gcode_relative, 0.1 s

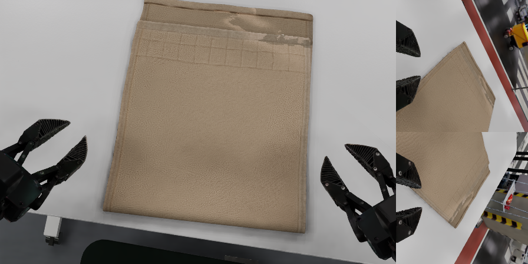R 369 -184 111, 75 44 -50, 61 -75 25, 31. L 341 232 93, 79 -34 -51, -50 -83 -22, 31. Camera 148 -2 841, 29 5 -95, 17 -99 0

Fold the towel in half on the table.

T1 G91 G1 X-7.0 Y1.7 Z-3.3 A-2.0 B1.9 C3.3 S29.5
T2 G91 G1 X-5.9 Y-3.3 Z-2.1 A2.1 B2.0 C-3.1 S30.5
